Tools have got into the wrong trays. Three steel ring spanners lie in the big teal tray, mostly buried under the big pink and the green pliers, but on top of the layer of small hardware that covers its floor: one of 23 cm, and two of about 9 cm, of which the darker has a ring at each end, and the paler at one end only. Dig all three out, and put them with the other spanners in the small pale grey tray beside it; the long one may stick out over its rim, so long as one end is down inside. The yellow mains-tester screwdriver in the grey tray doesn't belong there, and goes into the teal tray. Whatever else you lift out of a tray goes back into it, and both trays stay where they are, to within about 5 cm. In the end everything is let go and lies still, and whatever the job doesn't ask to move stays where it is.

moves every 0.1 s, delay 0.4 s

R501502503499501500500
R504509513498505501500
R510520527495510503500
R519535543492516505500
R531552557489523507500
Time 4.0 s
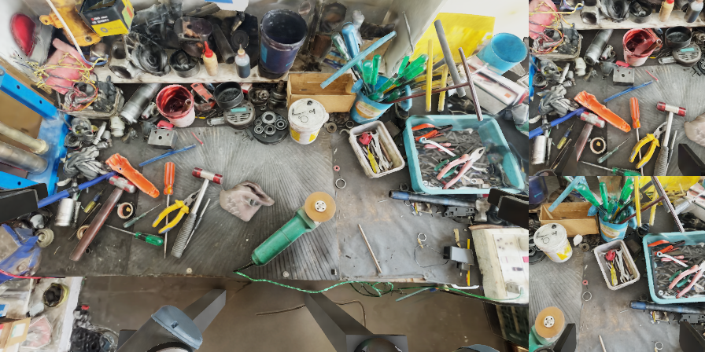C573 R591593275499586551600503497087 L409596278502587549600499498088

R545571568487528508500
R560590573485533510500
R551574557488527508500
R562588554487529509500
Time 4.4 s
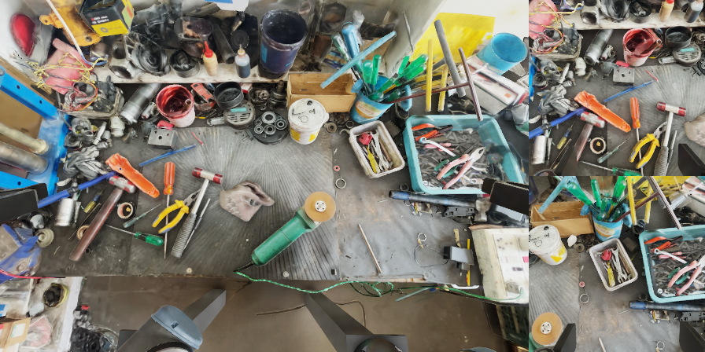C573 R593598280501588548599504489087 L409596278502587549600499498088

R572600548487532510500
R560582536489525508500
R570596531489528509500
R576604522489529509500
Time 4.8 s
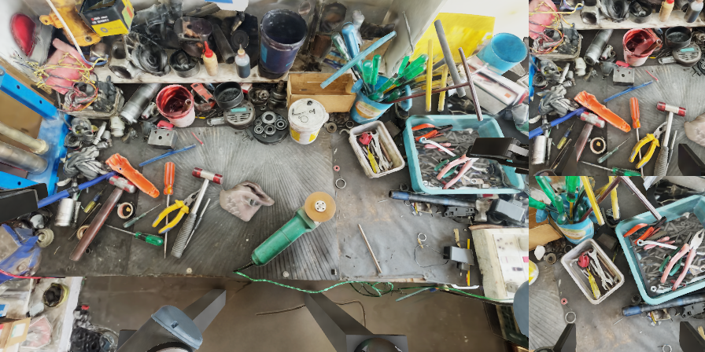C573 R604616296505593536593508466087 L409596278502587549600499498088

R561584515491523507500
R565590509491525508500
R562589502491524508500
R558584498492522507500
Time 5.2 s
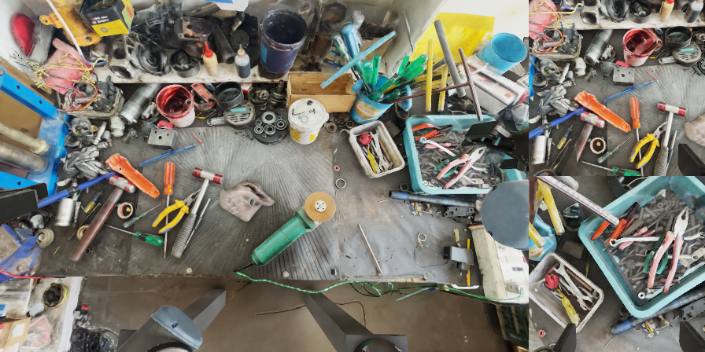C573 R620637306505596526582510444087 L409596278502587549600499498088

R548569496494518506500
R533548496496512504500
R520529497498507503500
R510515499499504501500
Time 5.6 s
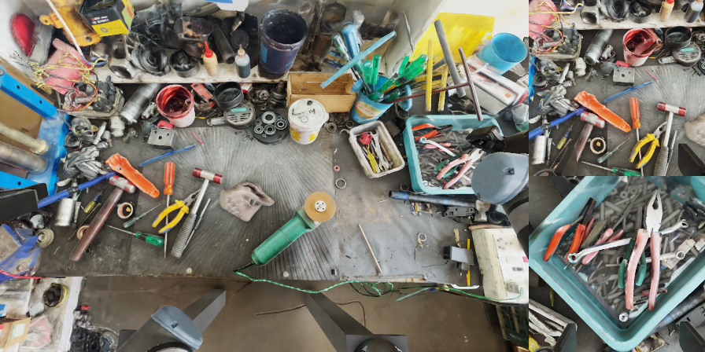C573 R635659309503598517568510427087 L409596278502587549600499498088

R505507500
R502503500
R502501500
hold
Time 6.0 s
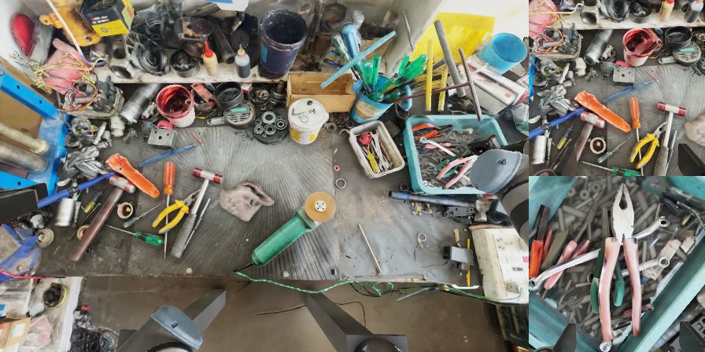C573 R644672308501599513559509420087 L409596278502587549600499498088

hold
hold
hold
hold
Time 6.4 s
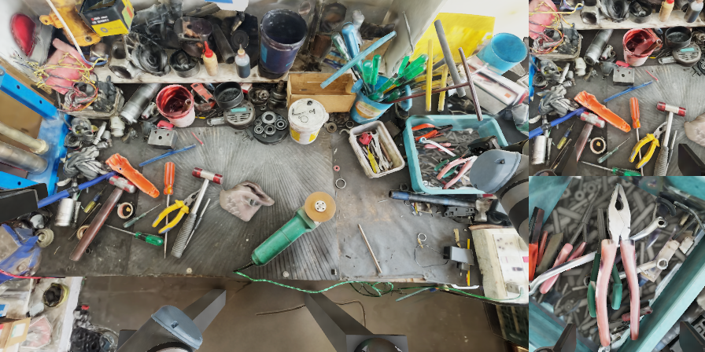C573 R645674308501599512558509419087 L409596278502587549600499498088

hold
R500505503501499502479
R501511505502499504479
R502516507503499505479
R502520509503499506490
R503522509503499507487
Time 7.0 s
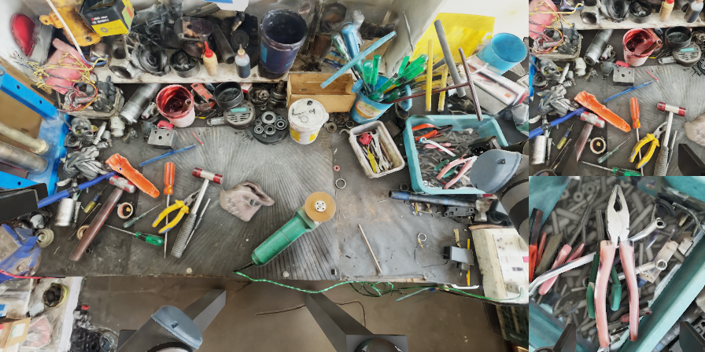C573 R646674308501599512557509419087 L409596278502587549600499498088

R503521509503499506500
R503521509503499507500
R503521509504499507500
R503522509504499507500
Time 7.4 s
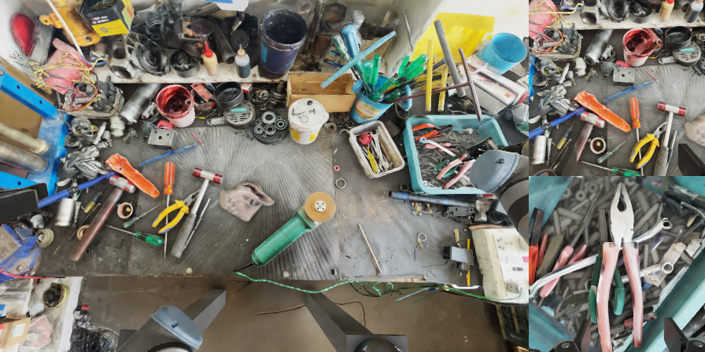C573 R646677310498599514558513419066 L409596278502587549600499498088

R503522510504499507500
R503523510504499507500
R503521509503499506500
R503522509503499505500
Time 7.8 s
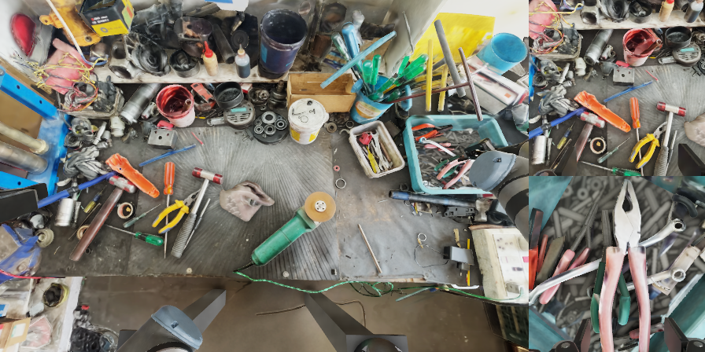C573 R647682312492598517557518420066 L409596278502587549600499498088

R504522509502500503500
R503518507
R502516505
R501514503
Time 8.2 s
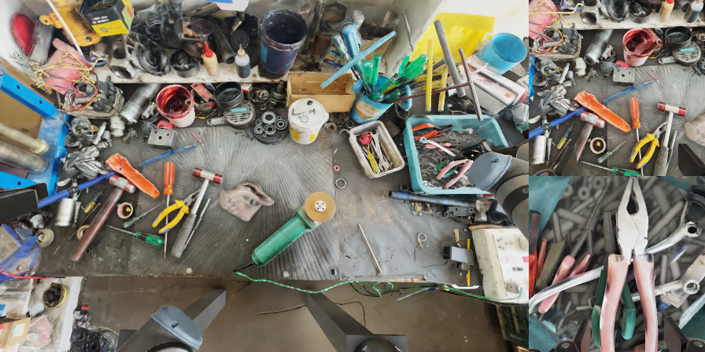C573 R648687314487597520557524421066 L409596278502587549600499498088

R500511501
R500509500
R499506499500500500460
R499505499499500500460
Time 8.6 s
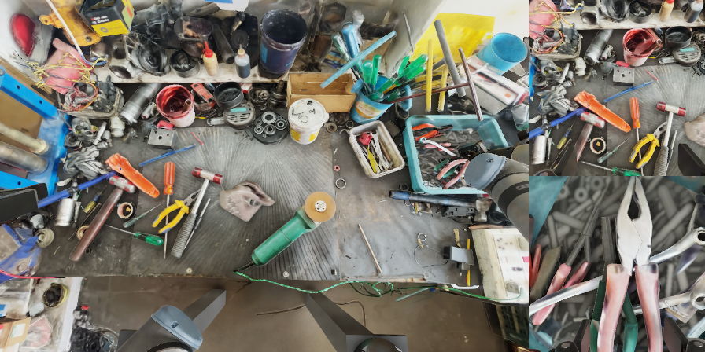C573 R648692316485597521556526422066 L409596278502587549600499498088

R499503499499500500460
R499502499
R499502499500500500460
R499502499500500500460
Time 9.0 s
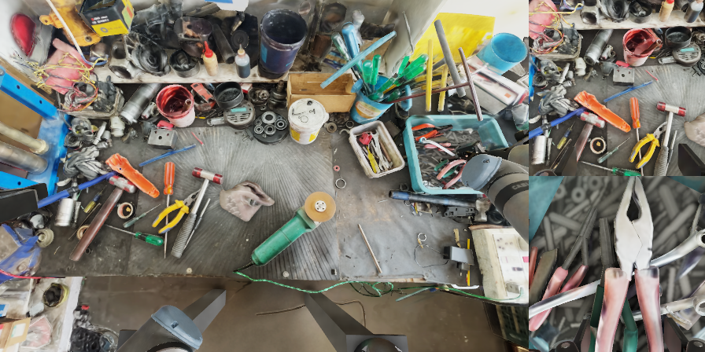C573 R649694316485597521556526422066 L409596278502587549600499498088

R499501500500500500460
hold
hold
hold
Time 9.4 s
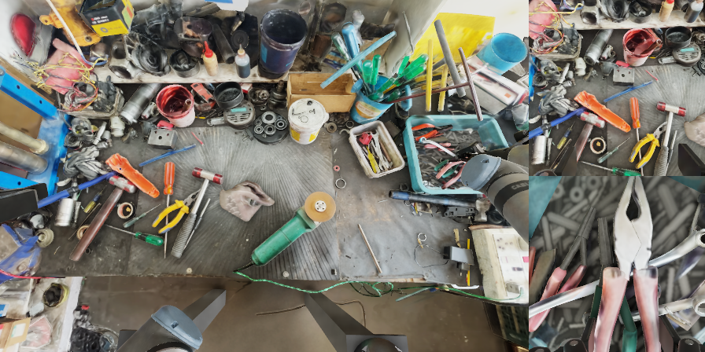C573 R649694316485597521556526421057 L409596278502587549600499498088

hold
R498495500
R498489501
R497484502
R498482503
R498478507499502500490
R497478509498504501490
